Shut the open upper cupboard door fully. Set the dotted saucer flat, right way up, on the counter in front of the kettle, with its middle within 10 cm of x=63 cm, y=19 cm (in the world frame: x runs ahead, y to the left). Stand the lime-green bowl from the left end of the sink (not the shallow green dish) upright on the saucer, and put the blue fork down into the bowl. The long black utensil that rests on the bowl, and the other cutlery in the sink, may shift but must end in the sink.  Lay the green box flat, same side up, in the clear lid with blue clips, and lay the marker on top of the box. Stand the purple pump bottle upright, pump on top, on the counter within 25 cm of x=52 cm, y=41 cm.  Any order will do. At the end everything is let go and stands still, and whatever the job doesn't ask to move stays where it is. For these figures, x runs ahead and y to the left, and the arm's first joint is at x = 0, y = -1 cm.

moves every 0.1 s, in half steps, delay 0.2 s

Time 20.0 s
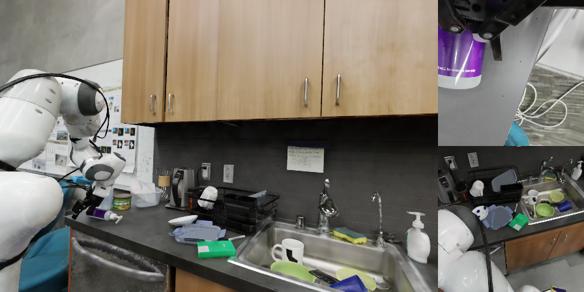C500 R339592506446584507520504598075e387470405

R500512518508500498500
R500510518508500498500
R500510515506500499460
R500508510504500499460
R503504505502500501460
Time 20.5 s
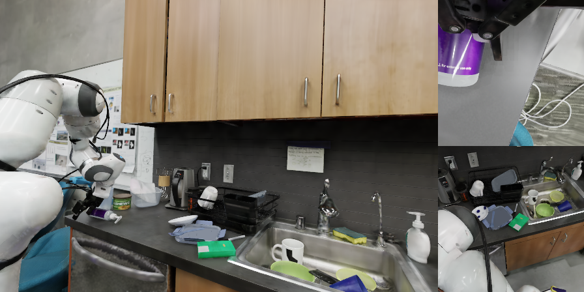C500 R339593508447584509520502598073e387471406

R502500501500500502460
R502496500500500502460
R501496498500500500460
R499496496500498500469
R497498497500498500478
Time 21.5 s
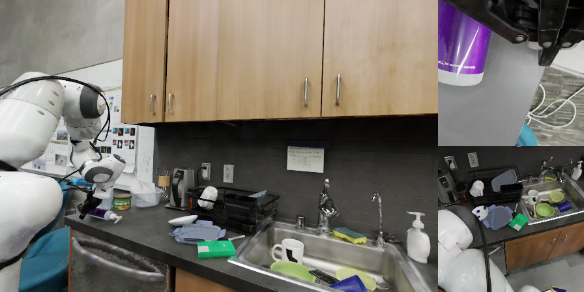C500 R339594509446584511520500598000e387472407

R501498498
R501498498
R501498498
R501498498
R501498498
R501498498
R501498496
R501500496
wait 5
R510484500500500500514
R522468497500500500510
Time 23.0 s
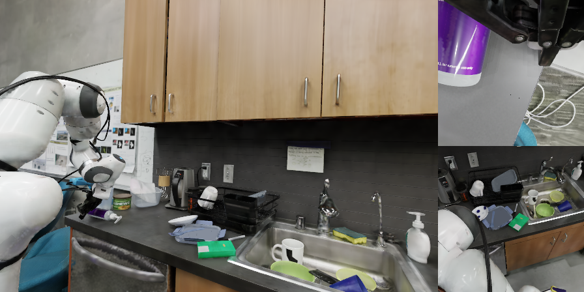C500 R339594508446584511520500598000e387471406

R540444494500500498522
R551428489498500499513
R564426492496504499529
R574434498493508498520
R578454507493512496533
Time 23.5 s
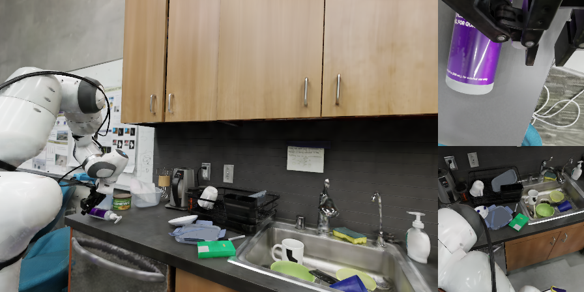C500 R344587510447583514522498598024e388468403

R571472513490514494526
R559486514490514494516
R535496508491508496507
R527496510493506496512
R526496512493506496513
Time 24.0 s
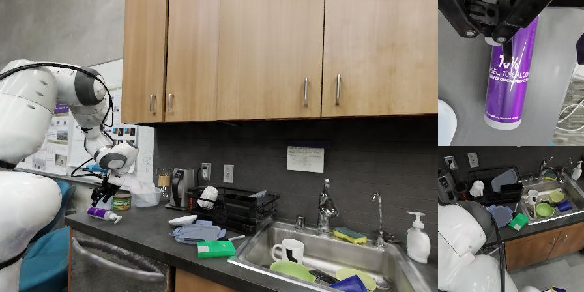C500 R358578513450585518530498595059e391465398

R526494514493506496510
R525494517493506498500
R522494515493504498500
R520496514493504498500
R517496512493502498500
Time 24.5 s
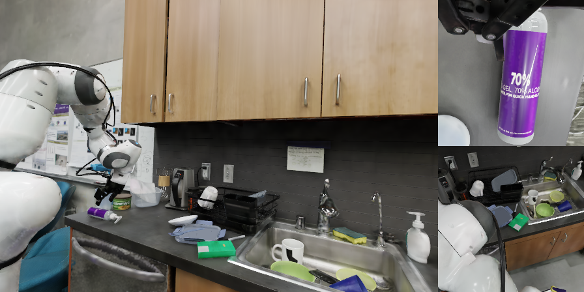C500 R363578514452585519535498594071e392465398

R517496512493502498500
R516498513493502498500
R513500509494502500500
R508500506494500500500
R503502505494498500500
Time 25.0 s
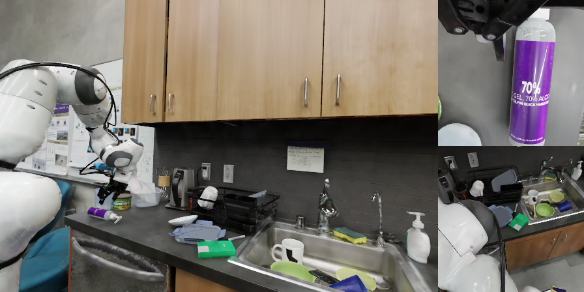C500 R366577516453586521538498593071e392465398

R501502504494498500500
R501502504494498500500
R501502504494498500500
R501502506
R502504508
